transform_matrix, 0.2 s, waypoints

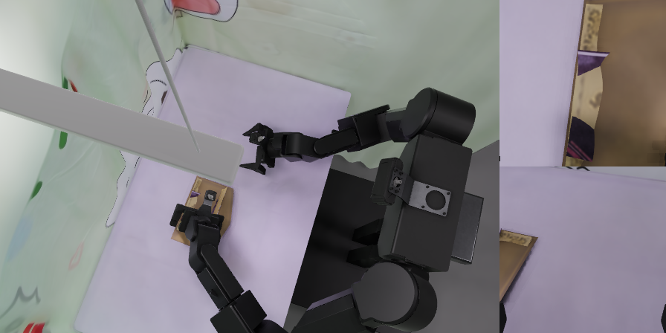R 428 -89 110, 84 18 -51, 21 -98 0, 96. L 514 135 74, 43 -38 -82, -90 -10 -42, 99. Camera 299 258 1334, 8 -24 -97, -95 -32 0
right matrix: 0.496 0.212 0.842 0.428 0.105 -0.977 0.185 -0.089 0.862 -0.004 -0.507 0.110; gripper: 0.096
left matrix: -0.072 -0.901 0.428 0.514 -0.921 -0.104 -0.376 0.135 0.383 -0.421 -0.822 0.074; gripper: 0.099

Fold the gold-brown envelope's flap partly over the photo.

right matrix: 0.497 0.213 0.841 0.429 0.105 -0.977 0.185 -0.089 0.862 -0.004 -0.508 0.110; gripper: 0.097
left matrix: -0.080 -0.899 0.430 0.507 -0.922 -0.097 -0.376 0.137 0.380 -0.426 -0.821 0.073
